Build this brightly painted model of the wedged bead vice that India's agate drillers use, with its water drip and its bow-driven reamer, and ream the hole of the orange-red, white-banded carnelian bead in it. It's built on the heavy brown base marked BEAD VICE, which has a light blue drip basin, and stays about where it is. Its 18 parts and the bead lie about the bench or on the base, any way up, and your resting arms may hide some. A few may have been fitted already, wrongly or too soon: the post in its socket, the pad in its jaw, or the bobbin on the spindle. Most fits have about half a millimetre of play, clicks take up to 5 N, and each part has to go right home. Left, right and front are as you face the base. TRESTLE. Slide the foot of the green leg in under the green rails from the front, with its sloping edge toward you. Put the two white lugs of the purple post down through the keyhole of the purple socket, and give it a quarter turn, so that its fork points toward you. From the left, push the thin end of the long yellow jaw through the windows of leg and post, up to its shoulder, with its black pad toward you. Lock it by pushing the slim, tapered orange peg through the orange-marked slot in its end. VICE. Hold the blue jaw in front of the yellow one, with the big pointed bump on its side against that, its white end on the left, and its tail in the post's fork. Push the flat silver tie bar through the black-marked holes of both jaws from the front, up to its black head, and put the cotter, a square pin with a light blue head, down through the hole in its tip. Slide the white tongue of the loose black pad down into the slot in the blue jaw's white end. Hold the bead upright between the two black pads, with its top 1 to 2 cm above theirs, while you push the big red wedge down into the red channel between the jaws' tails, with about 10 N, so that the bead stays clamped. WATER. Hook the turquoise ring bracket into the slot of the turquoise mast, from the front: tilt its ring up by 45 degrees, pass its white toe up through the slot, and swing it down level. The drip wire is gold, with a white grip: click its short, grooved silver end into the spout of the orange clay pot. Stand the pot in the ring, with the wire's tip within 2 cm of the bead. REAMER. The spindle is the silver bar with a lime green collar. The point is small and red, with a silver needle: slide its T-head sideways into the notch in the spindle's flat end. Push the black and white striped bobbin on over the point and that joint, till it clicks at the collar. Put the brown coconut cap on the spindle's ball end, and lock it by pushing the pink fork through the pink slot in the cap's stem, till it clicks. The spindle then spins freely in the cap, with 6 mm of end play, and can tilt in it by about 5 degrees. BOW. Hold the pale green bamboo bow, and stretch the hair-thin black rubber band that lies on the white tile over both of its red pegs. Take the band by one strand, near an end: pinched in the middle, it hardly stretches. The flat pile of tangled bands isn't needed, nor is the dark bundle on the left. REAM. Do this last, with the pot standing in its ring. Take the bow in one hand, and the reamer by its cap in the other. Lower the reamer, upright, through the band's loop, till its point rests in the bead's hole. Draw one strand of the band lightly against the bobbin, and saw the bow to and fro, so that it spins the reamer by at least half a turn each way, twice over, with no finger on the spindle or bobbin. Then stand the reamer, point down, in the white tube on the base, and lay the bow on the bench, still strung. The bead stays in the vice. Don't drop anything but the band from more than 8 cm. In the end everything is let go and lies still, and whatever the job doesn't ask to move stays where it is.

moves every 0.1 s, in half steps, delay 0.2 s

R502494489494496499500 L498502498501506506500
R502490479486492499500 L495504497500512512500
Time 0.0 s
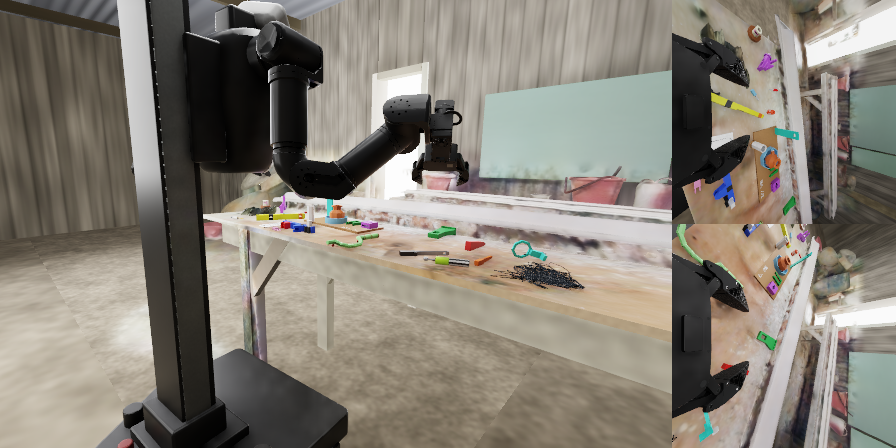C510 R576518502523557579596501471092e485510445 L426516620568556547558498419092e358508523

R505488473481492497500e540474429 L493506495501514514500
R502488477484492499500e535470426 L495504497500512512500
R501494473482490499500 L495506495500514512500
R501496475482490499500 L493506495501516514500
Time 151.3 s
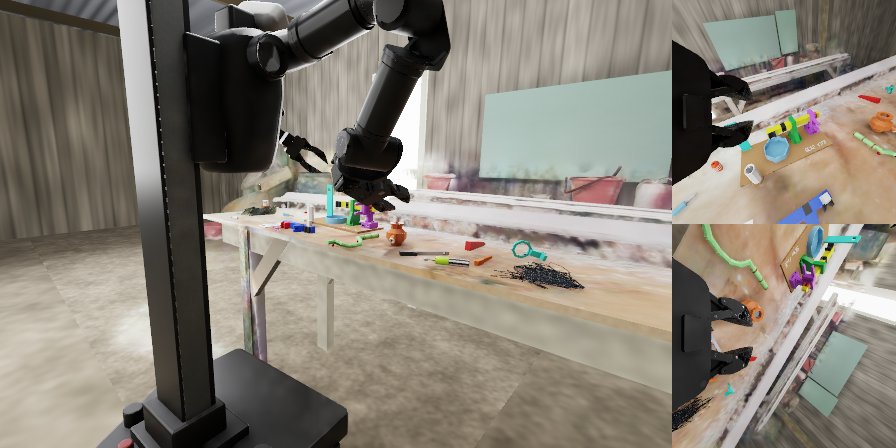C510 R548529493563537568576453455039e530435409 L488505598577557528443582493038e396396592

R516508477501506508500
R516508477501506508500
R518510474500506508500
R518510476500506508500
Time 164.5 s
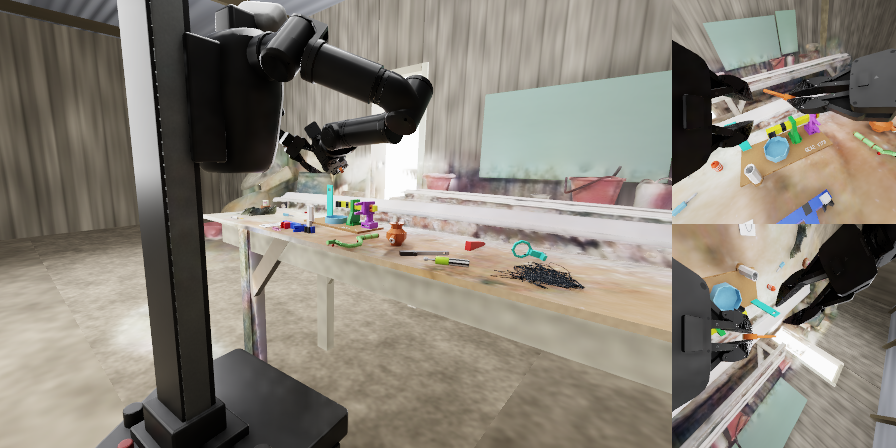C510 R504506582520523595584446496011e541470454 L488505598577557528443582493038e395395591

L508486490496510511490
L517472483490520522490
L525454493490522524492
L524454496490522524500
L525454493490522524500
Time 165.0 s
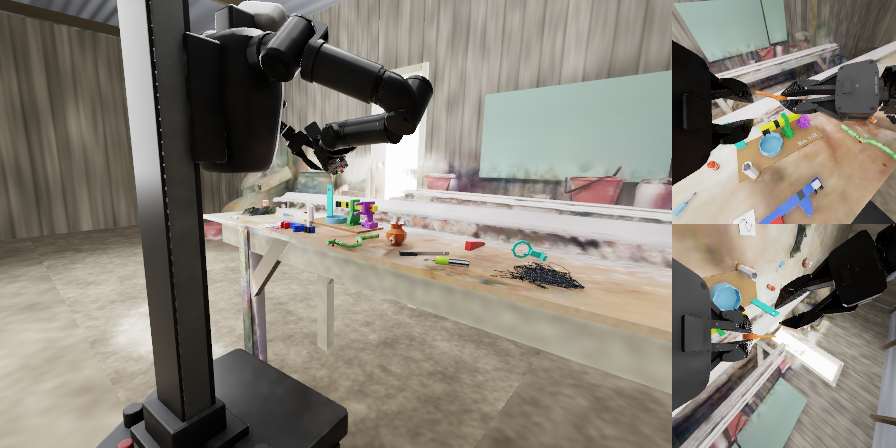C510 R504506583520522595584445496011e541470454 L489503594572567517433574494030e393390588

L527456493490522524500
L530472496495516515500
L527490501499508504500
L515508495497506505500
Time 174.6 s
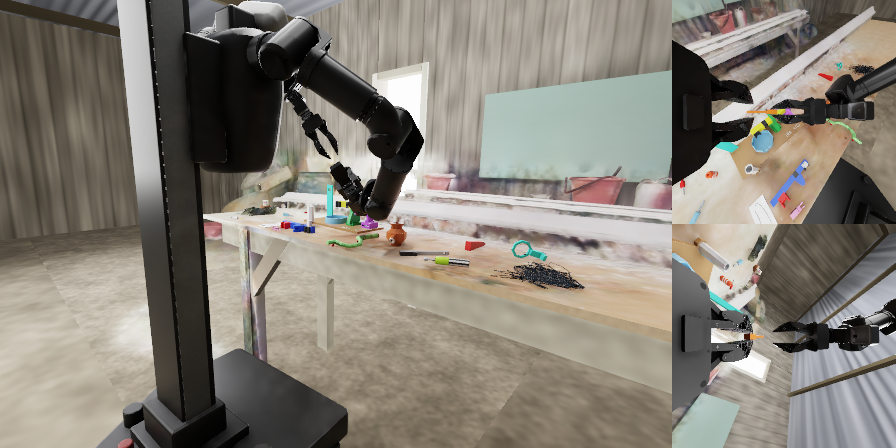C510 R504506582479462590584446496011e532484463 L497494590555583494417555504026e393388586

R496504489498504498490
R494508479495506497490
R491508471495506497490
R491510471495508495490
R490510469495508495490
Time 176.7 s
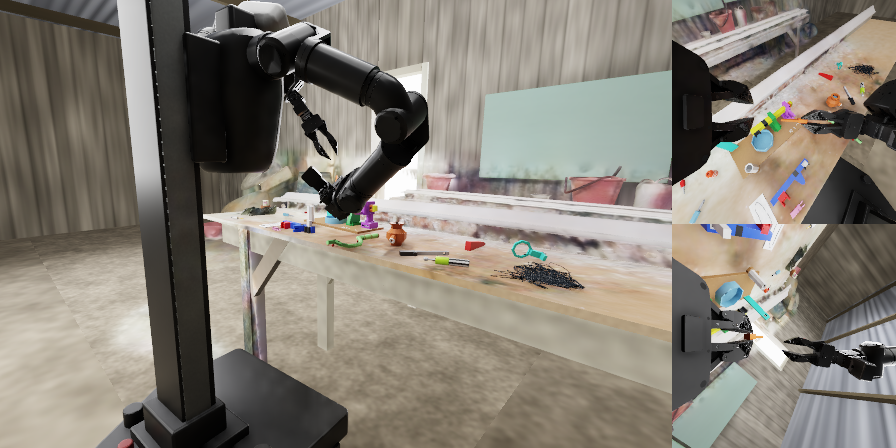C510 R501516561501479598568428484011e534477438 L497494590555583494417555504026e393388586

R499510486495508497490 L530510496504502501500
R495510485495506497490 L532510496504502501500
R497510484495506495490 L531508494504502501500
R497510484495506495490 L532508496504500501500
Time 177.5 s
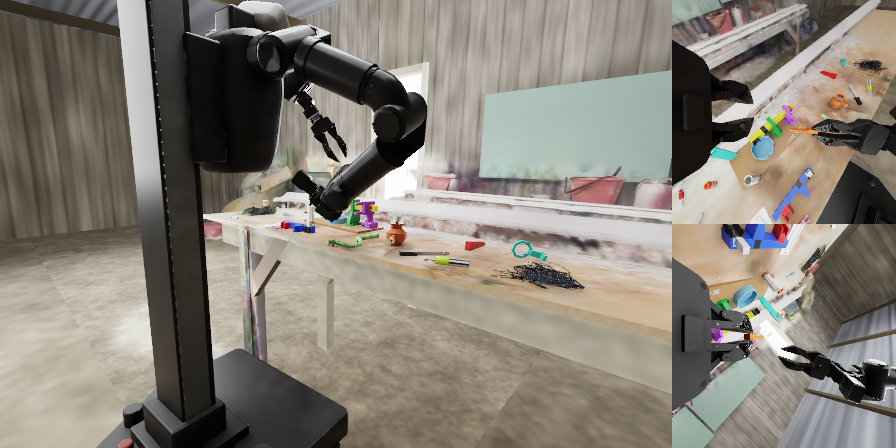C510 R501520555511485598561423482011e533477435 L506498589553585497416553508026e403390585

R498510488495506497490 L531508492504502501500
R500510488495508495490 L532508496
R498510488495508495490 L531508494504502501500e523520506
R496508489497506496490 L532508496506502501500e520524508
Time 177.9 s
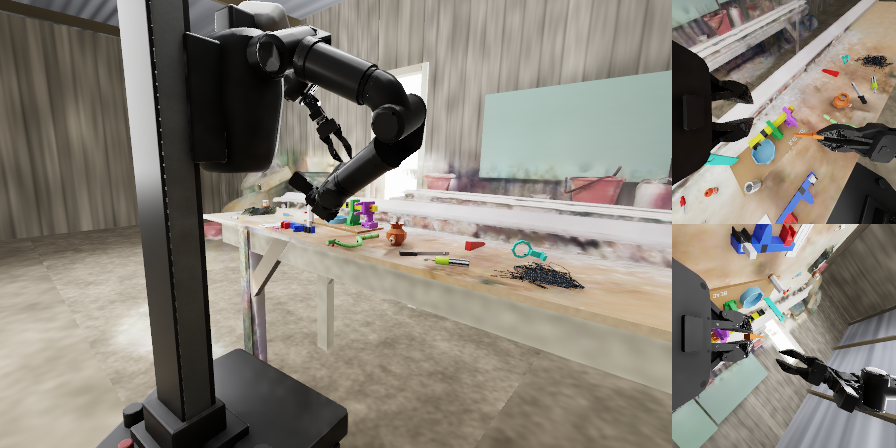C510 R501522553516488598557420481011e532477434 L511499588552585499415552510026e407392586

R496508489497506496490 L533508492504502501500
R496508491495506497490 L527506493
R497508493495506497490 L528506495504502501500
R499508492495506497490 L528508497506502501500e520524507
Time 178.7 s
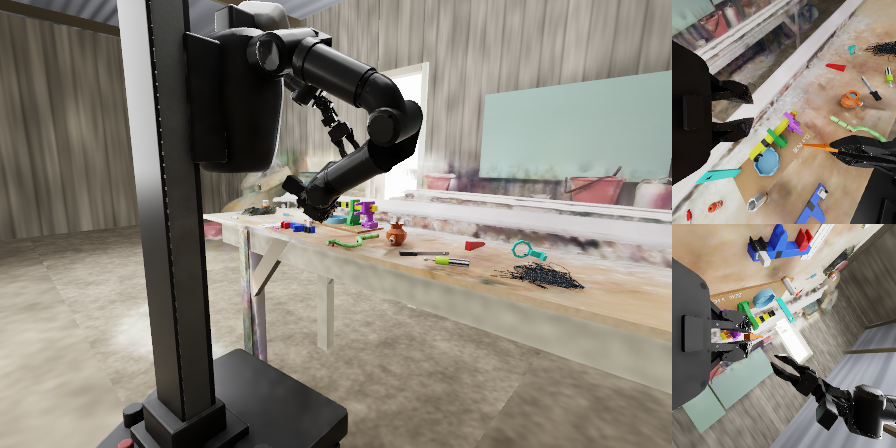C510 R502525549525492597549415481011e530480433 L522503588550587505414548517026e416400587

R499510492495506495490 L533508494507502503500e523532506
R499506494495506497490 L526508495506502501500e513536514
R500510492495510495490 L527508491508504500500
R504514489492514491490 L528506495515506505500
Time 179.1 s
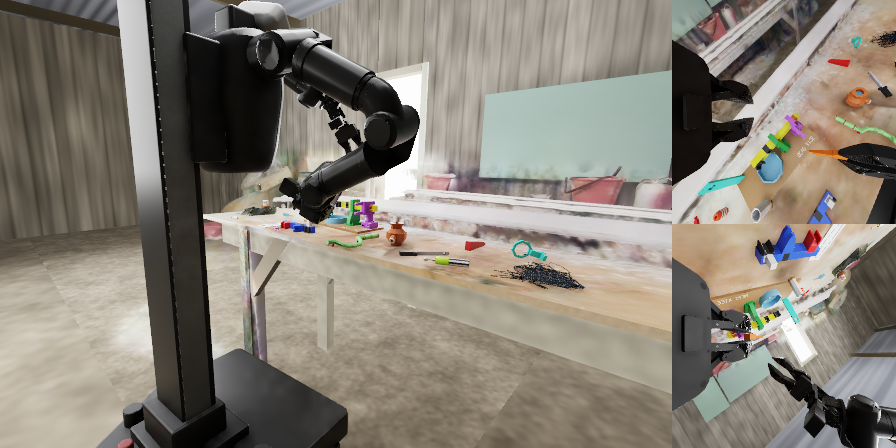C510 R502527548530494595545413481011e528482433 L527504587548587509413545521026e422403585

R502518489490516492490 L531508492520506507500
R501510494493512493490 L524506496515504503500e522528498
R504514497492516491490 L509506496507502503500e501536518
R513520495487524484490 L505502493
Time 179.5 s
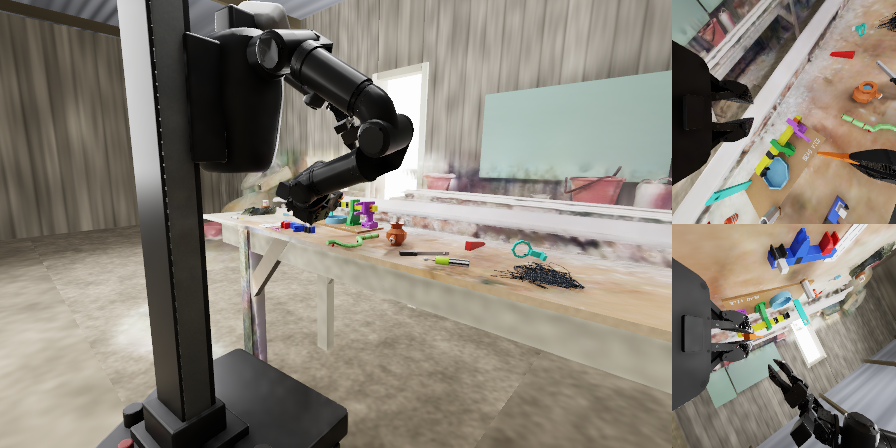C510 R503530546539498592537409482011e525486434 L533506586546587517413540530026e427406583

R504516497492516491490 L505498495
R506514501492516491490 L504498501
R517522503487522484490 Le492526520
R507512507492516491490 Le488532523
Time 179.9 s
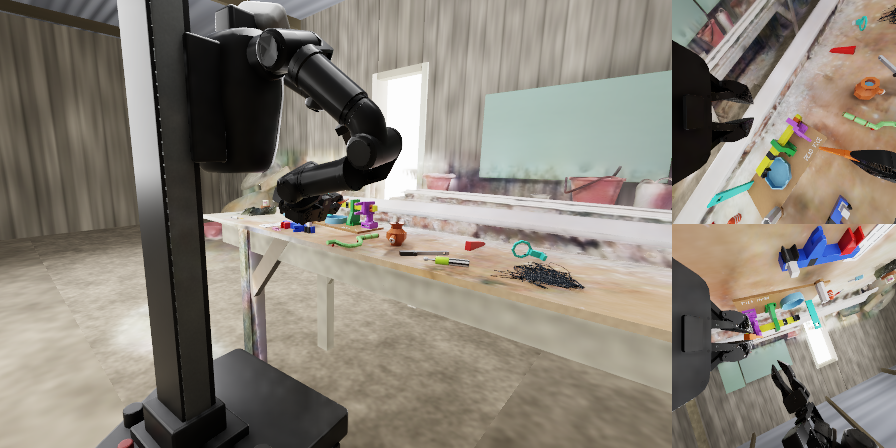C510 R505533545550500586527405485011e519493437 L533506586545587518413539531026e427410585

R510512508492516491490 L501502494
R518516509487520486490
R512514512490518490490
R515512514492516491490 Le489528518
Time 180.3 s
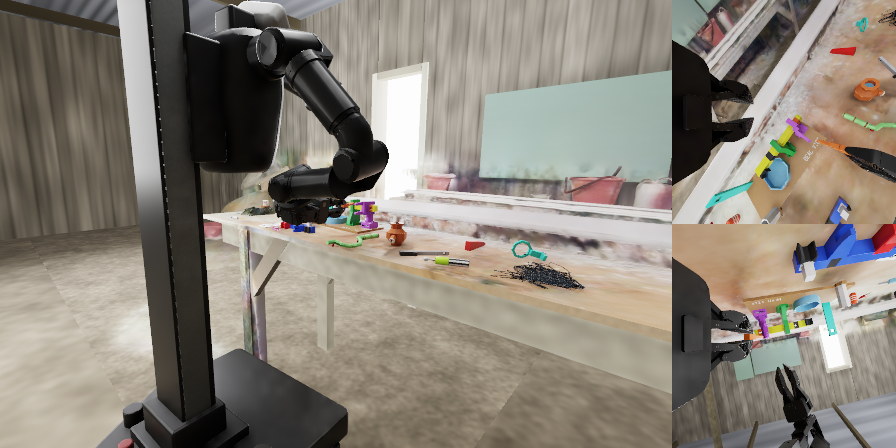C510 R508537546562501579516402490011e511500442 L533506586545587518413539530026e426413587

R517512513492516491490 Le490532520
R515510515492514491490
R513510514492512491490
R513508514495508495490e472512515
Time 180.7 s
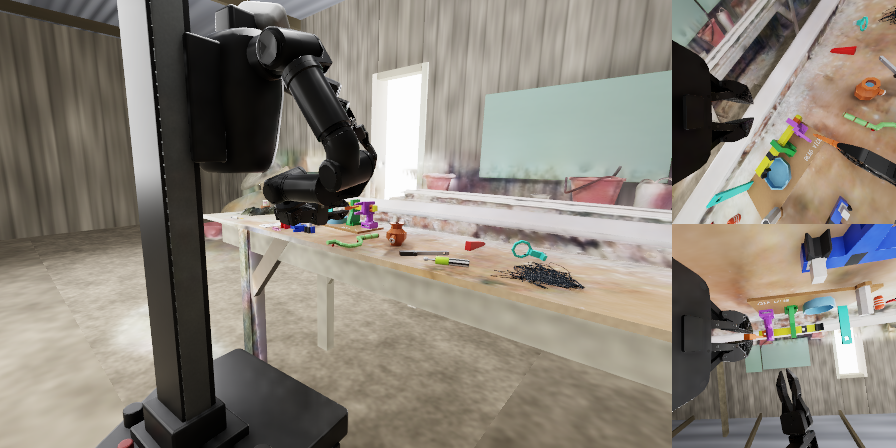C510 R511539549570502571508400495011e504505448 L533506586545587518413539530026e425416589

R515504514497506496490e481508510 Le492522514
R512506508 Le490526514
R512504508500504498490
R510502510
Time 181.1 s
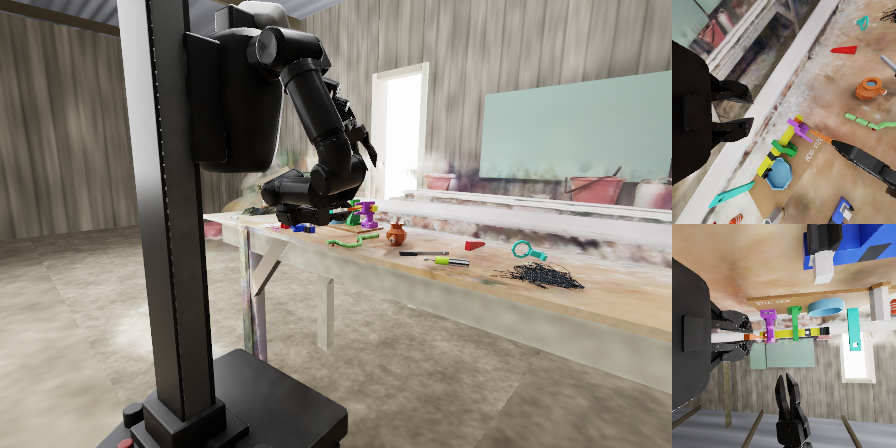C510 R514540552574501567504400498011e499507452 L534506586545587518413539530026e425418590

R508502511498502498490
R510502508
R508500509500502498490 Le494522511
R505502507 Le492524512
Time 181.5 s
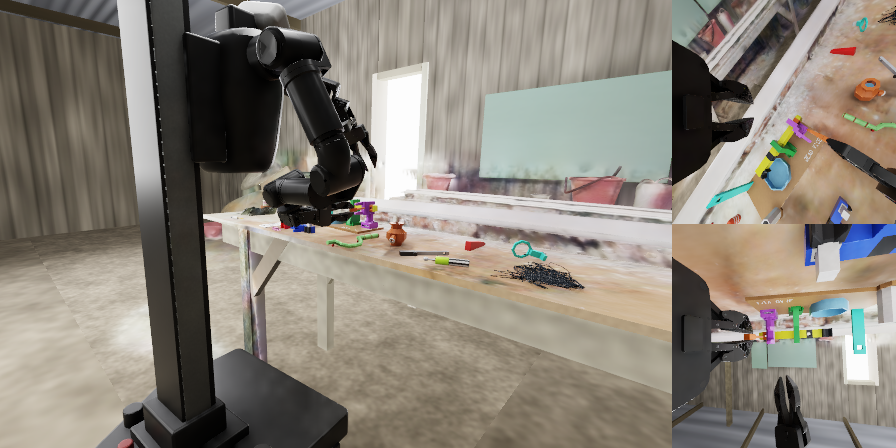C510 R516541553575501566502400499011e499508454 L534506586545587518413539530026e425419591

R505502507500502498490
R507502507
R508500509498504498490
R508500509
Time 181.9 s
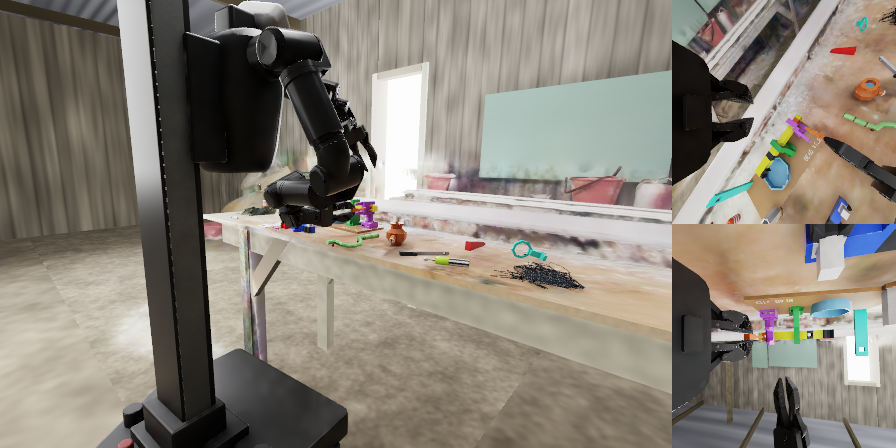C510 R517542554576500565501400499011e498508455 L533506586545587518413539530026e424422592

R508500509
R509502504 Le494520509
R507502507500502498490 Le494522509
R507502507e489504504
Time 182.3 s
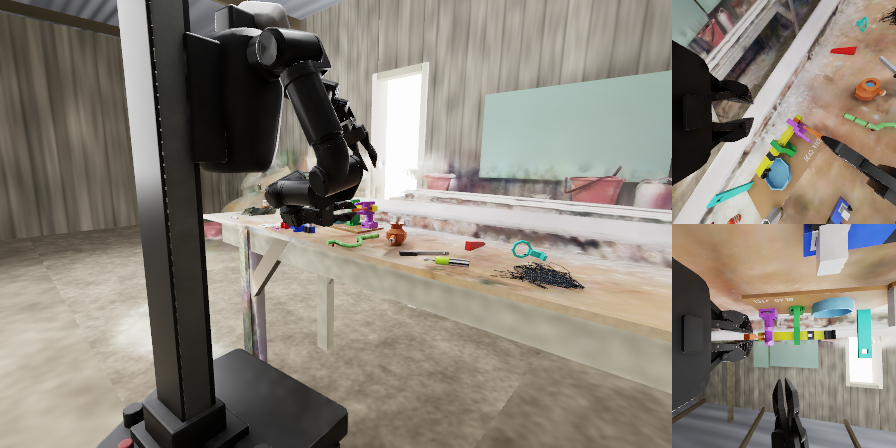C510 R518542556577500564501400500011e498508457 L534506586545587518413539530026e424422592

R505500507
R502504500
hold
hold
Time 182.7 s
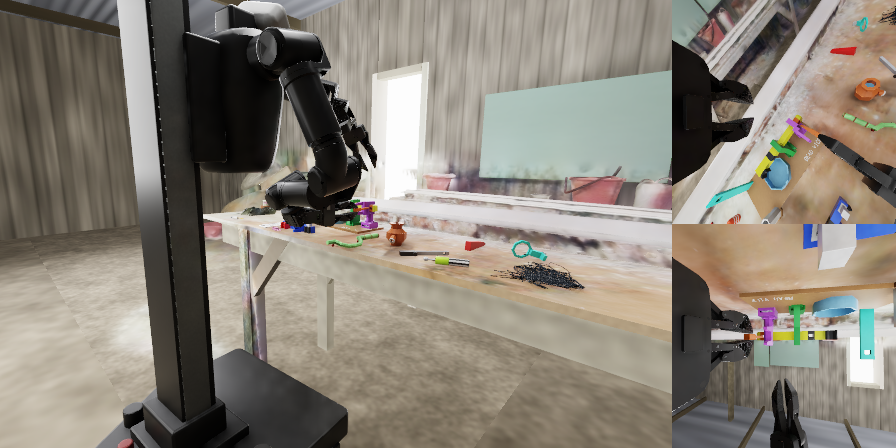C510 R519542557578500563499400500011e497508458 L534506586545587518413539530026e423424593

hold
hold
hold
hold
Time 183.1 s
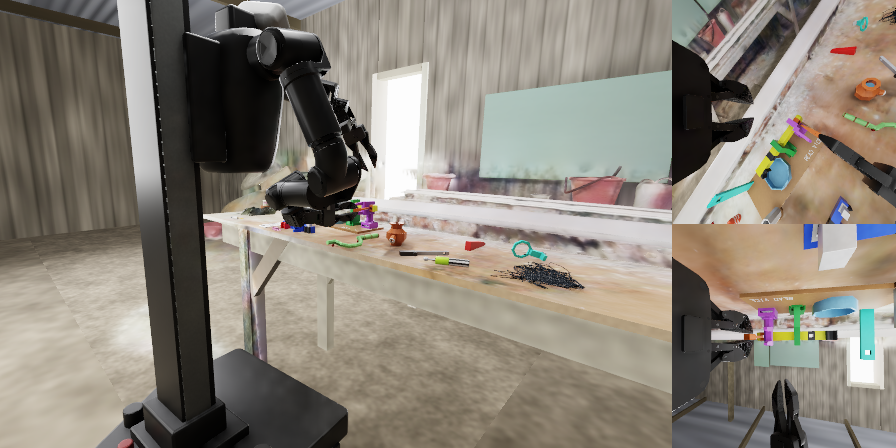C510 R519542557578500563500400500011e497508458 L533506586545587518413539530026e423425593

R502500502
R505500505
R507500507498500500490
R507500507
R505498507
R505500507
R505500507
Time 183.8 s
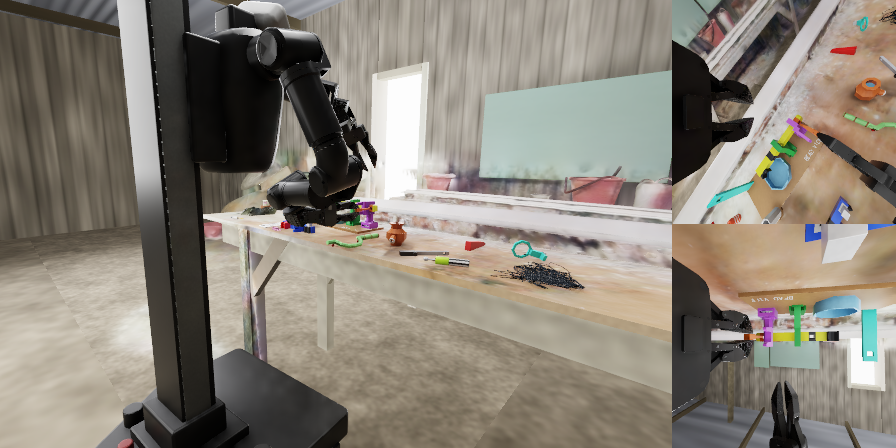C510 R521542558578501563500400501011e498508459 L533506586545587518413539530026e423425593

R503500504
R503500506
R505500505
R505500507
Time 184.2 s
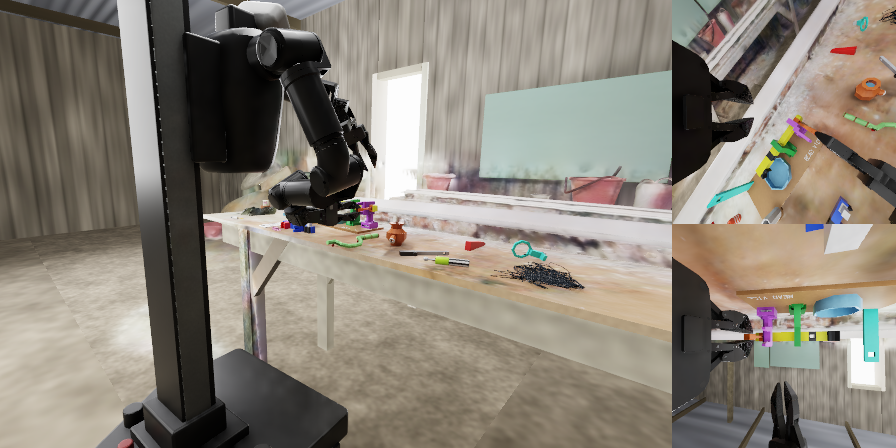C510 R522542559578501563500400501011e498508459 L533506586545587518413539530026e423425593

R503500506
hold
Re495502493
Re495502493
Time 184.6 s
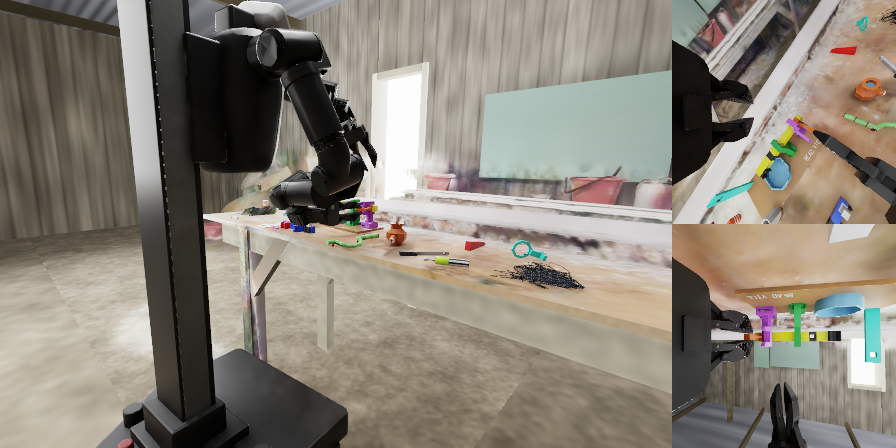C510 R523542560578501563500400501011e499508460 L533506586545587518413539530026e423425593

hold
hold
hold
hold
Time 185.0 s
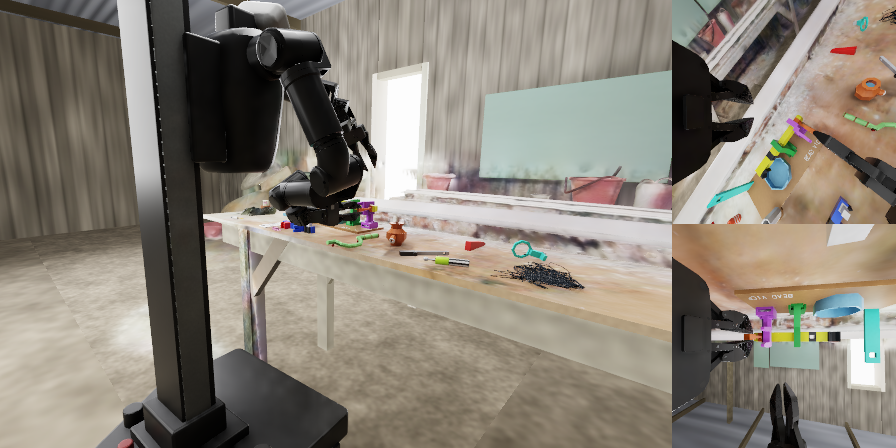C510 R522542560578501563500400501011e498508460 L533506586545587518413539530026e423425593

hold
hold
hold
R507500503
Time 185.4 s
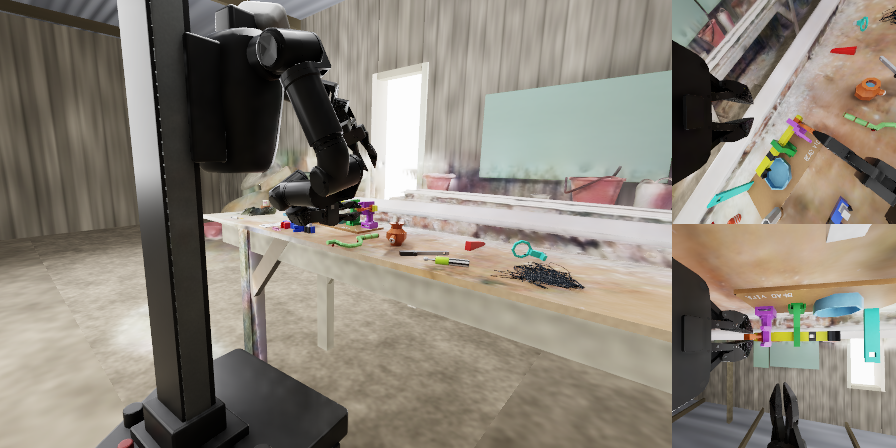C510 R523542560578501563500400501011e498508460 L533506586545587518413539530026e423425593

R512500508
R514500510
R512500508
R512500508
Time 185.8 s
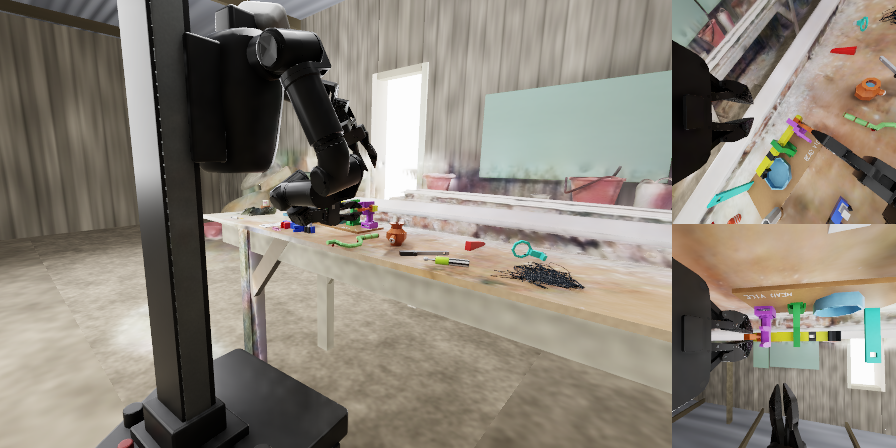C510 R523542561578501563500400501011e499508460 L533506586545587518413539530026e423425593

R512500508
R512500508
R509500506
R509500506
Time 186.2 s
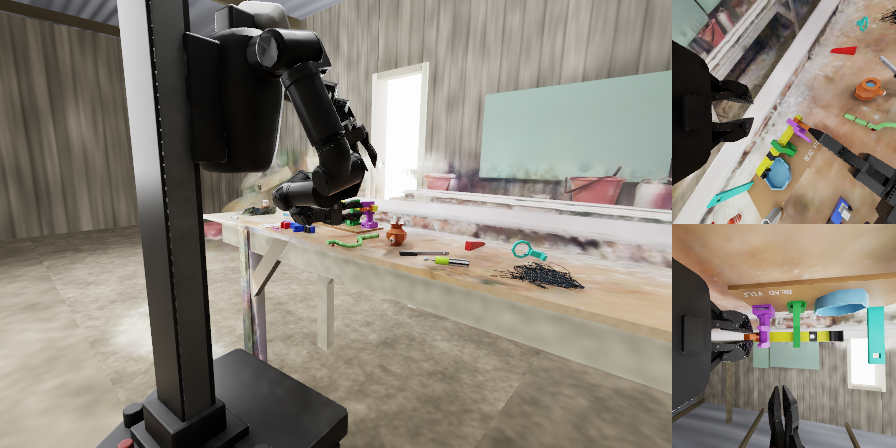C510 R525542563578501563500400501011e500508461 L533506586545587518413539530026e423425593

R509500506
R509498504
R509498504e497502494
R507500503e495502493
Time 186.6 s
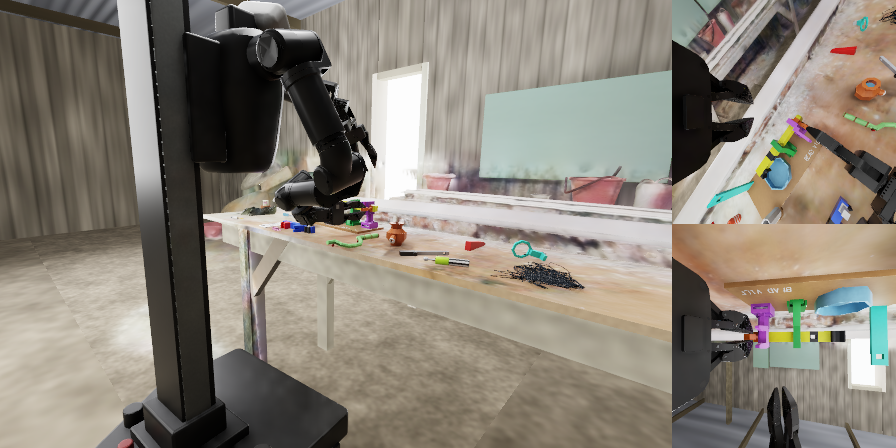C510 R527542564578501563500400501011e500507462 L533506586545587518413539530026e423425593

R504500501
R507498503
R509496504
R509496504
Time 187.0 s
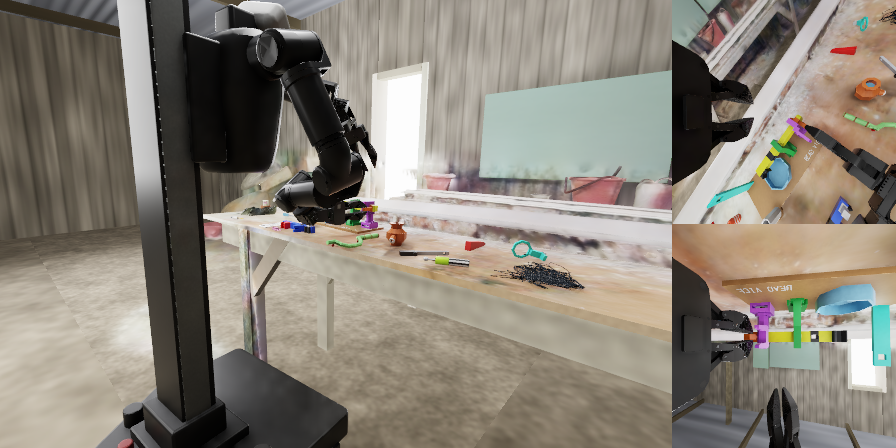C510 R528542565578501563500400501011e500507462 L533506586545587518413539530026e423425593

R509496504
R509496504
R507496503
R504496499e495502495
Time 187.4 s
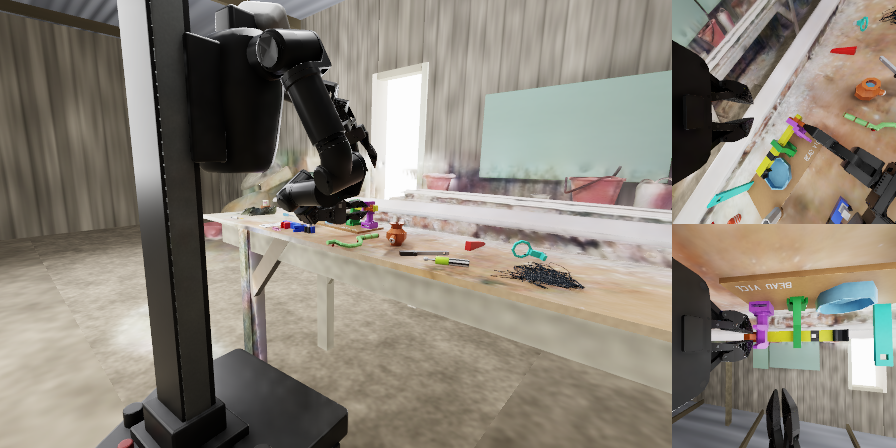C510 R529542566578501563501400501011e500507462 L533506586545587518413539530026e423425593

R504496499e493502493
R504496499
R502496500
hold
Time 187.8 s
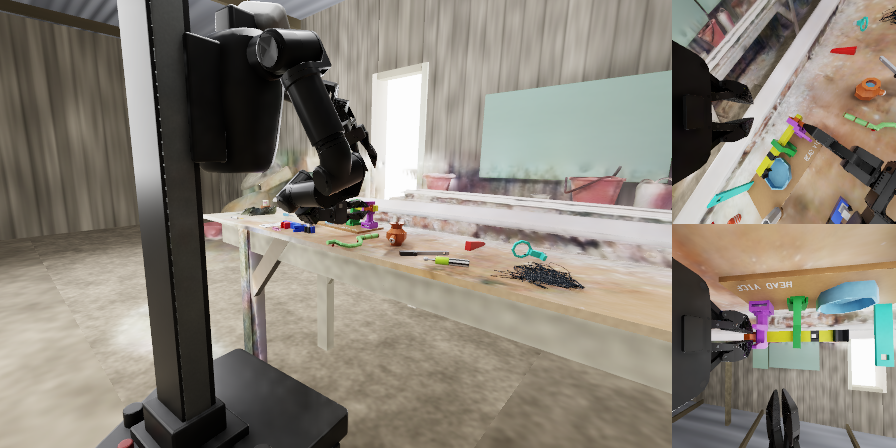C510 R529542566577501563500400501011e500507462 L533506586545587518413539530026e423425593

hold
hold
hold
hold
hold
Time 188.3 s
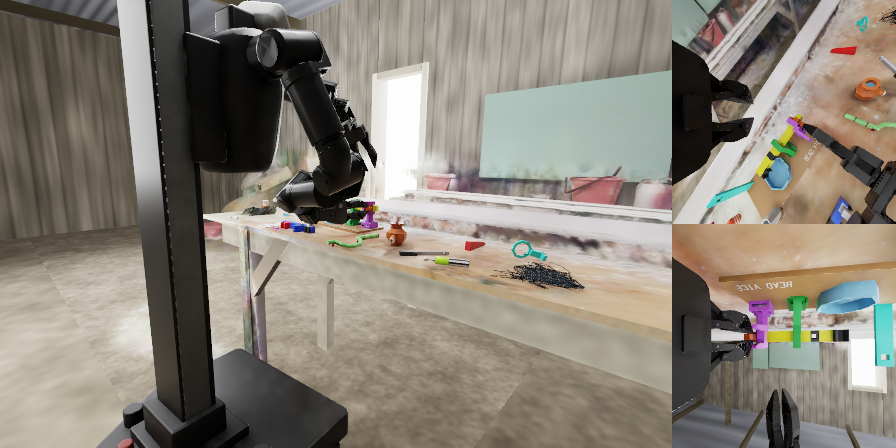C510 R529542566577501563501400501011e500507462 L533506586545587518413539530026e423425593

R502498502502500500517
R502498502502500500517
R500500500500500500514
R496508499498500502506
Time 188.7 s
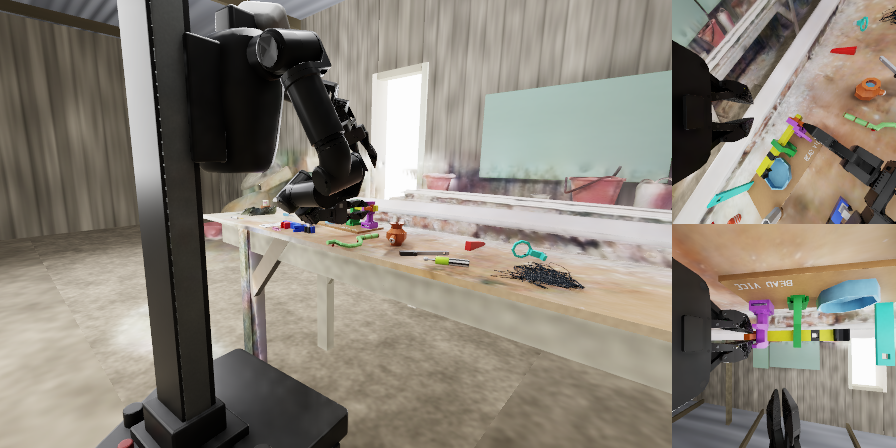C510 R530541566578500563500400500018e500507462 L533506586545587518413539530026e423425593

R494510501
R494508501
R496506499
R498504498
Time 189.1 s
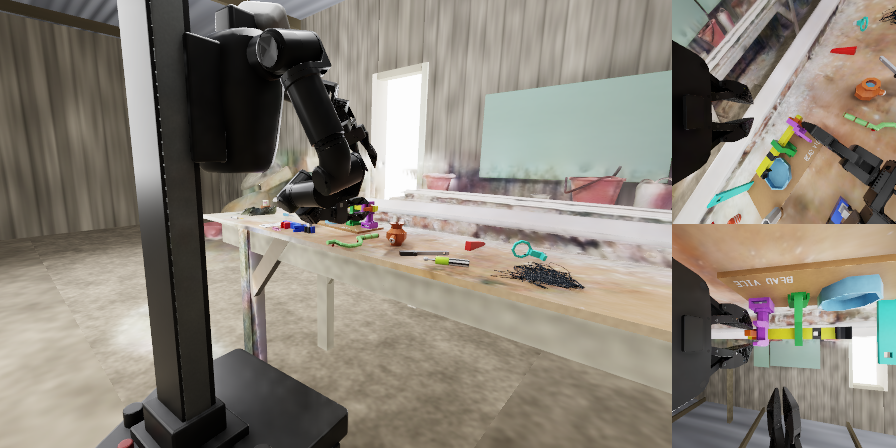C510 R530541566578500563500400500027e500508462 L533506586545587518413539530026e423425593

hold
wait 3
L496496501494502499500e486514511
L484488513484508499500e455548531
L465484543481508497500e431572543
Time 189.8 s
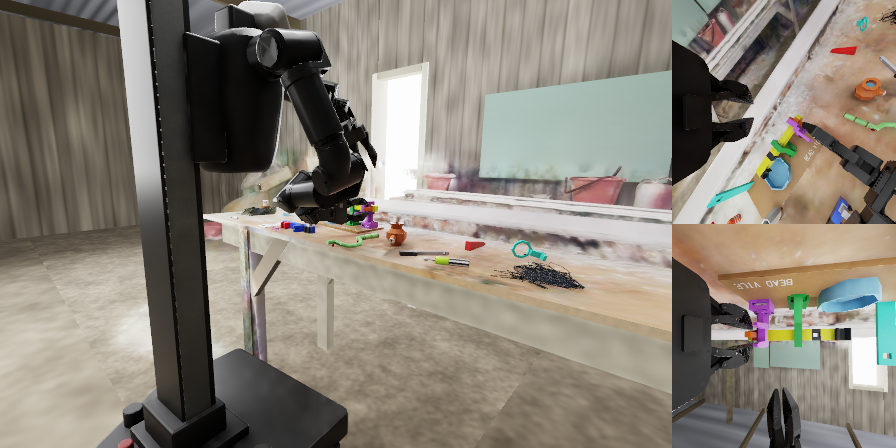C510 R530541566578500563500400501027e499508462 L533506586545588517413539530026e422426594

L464488556485502497500e435562534
L481496528492498500500e468530514
L497498505
L501498496
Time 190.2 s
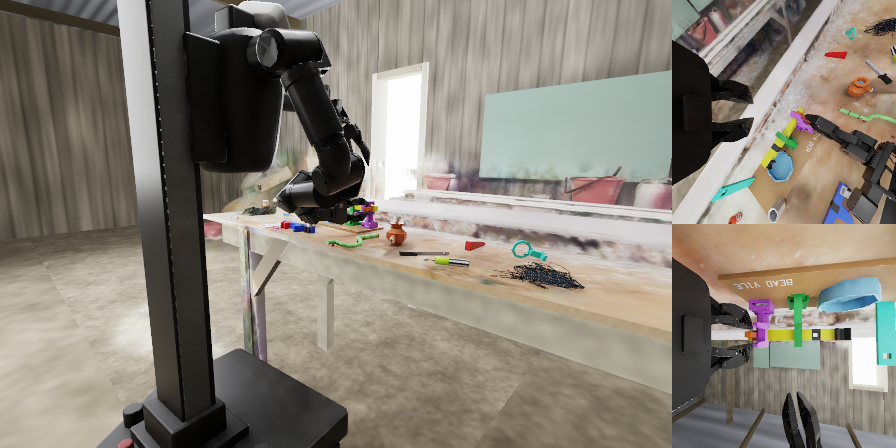C510 R530541566578500563500400501027e499508462 L527504593546588507415542530026e412436600

hold
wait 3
R514498485e514496487
R544492453504504499500e542484462
R568482426506506499500e561472446
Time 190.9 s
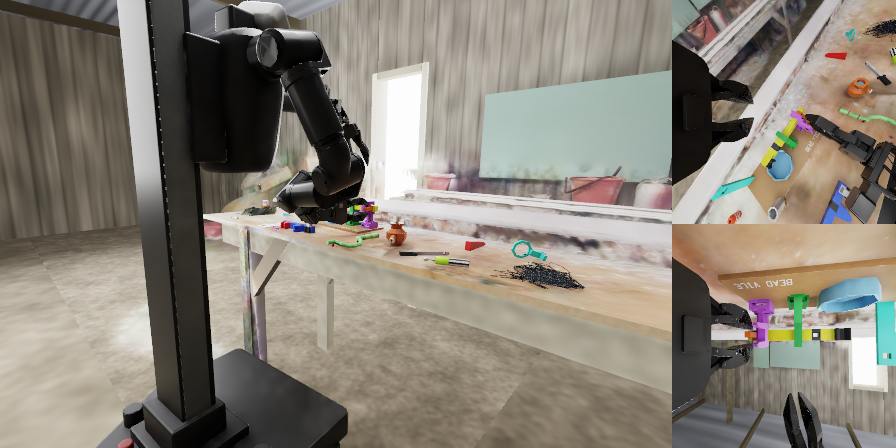C510 R530541565578501563500400501027e501507461 L527504593546589506414542530026e412437600

R560478438506506499500e552474452
R527484472e522486478
R505494495
hold
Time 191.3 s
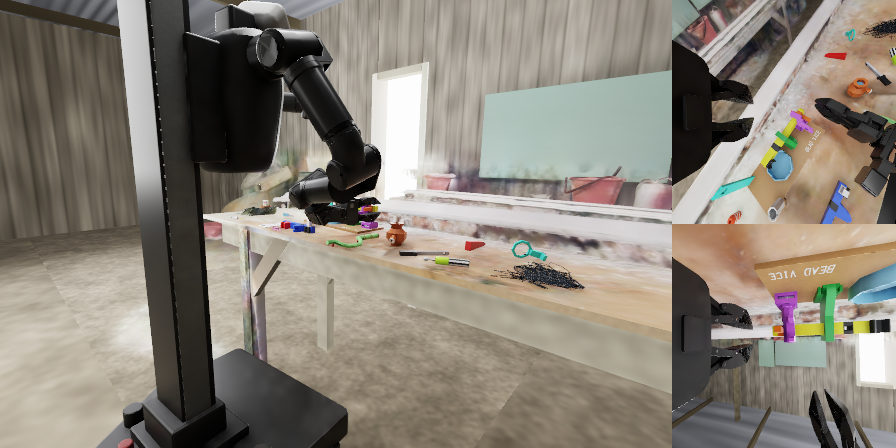C510 R540539554580499560500400498027e509503453 L527504593546589506414542530026e412437600

R504498499
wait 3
R540442499508502488500e528484495
R602332489524504465500e574452484
R611296485529504458500e584440482
R560384493516502477500e545466492
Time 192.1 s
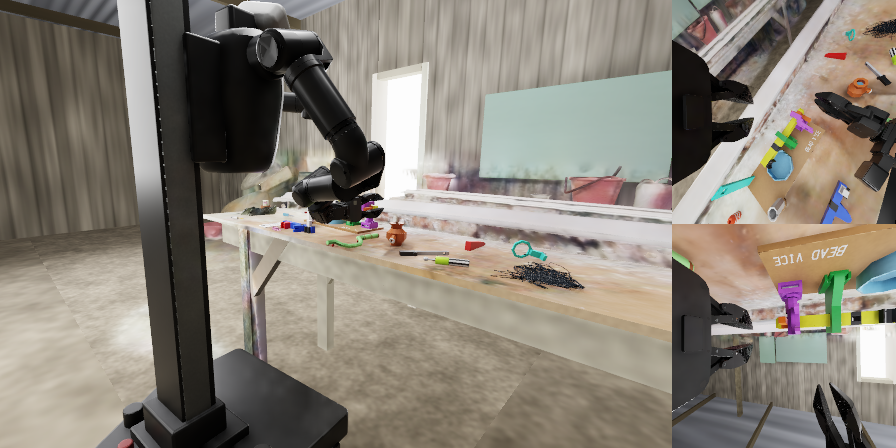C510 R545530553580491560494400493027e512501452 L527504593546589506414542530026e412437600

R510474500
R496502503
hold
hold
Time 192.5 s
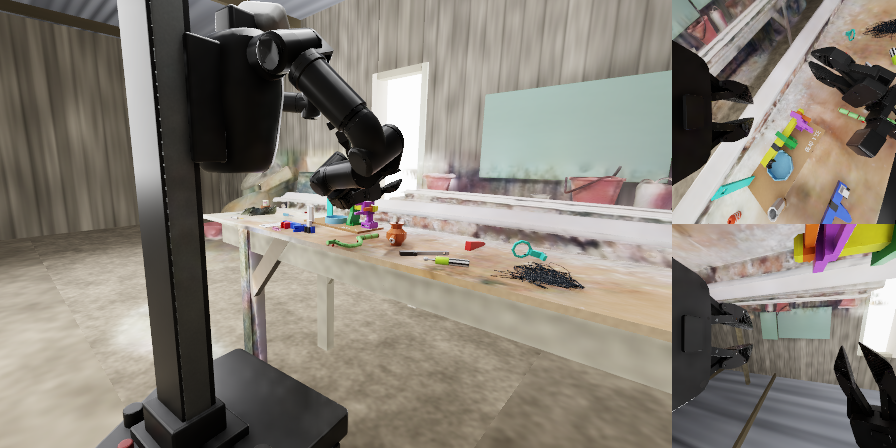C510 R556510551578473557479404483027e521494449 L527504593546589506414542530026e412437600

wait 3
R497502507499500504500e497502505
R486510525501498514500e493508516
R470516548503494526500e487514529
R452520572503490538500e479518541
R430518592505486546500e473522554
